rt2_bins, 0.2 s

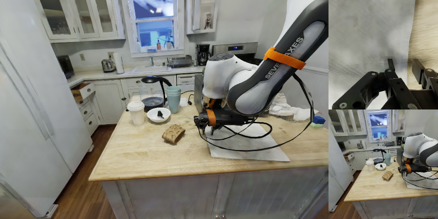R 569 23 18, 15 -15 -98, 72 69 0, 33. Camera 293 475 404, 71 -54 -45, -63 -78 -6

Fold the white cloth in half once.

0 128 128 129 129 128 128 255
